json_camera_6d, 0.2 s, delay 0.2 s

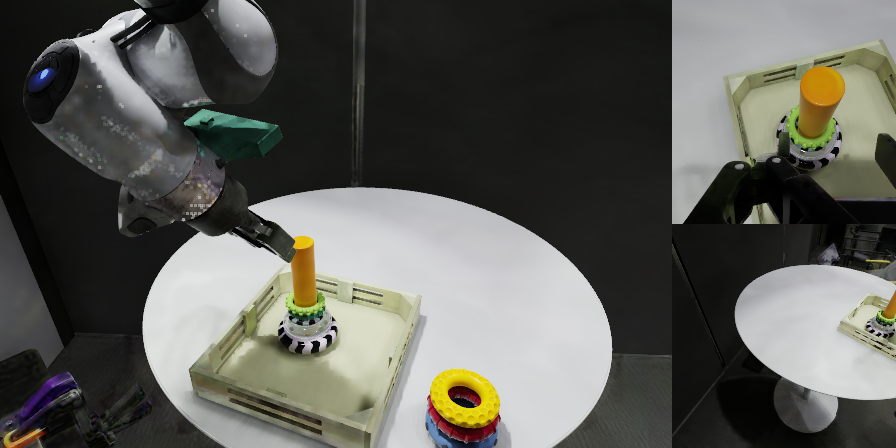R -91 32 626, 40 43 81, 79 29 -54, 65. Camera 548, 0 -88 -48
{"arm": {"position": [-0.091, 0.032, 0.626], "rotation": [0.468, -0.855, 0.223, 0.788, 0.291, -0.542], "gripper": 0.065}}

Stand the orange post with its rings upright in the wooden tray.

{"arm": {"position": [-0.090, 0.031, 0.627], "rotation": [0.467, -0.855, 0.224, 0.790, 0.290, -0.541], "gripper": 0.065}}
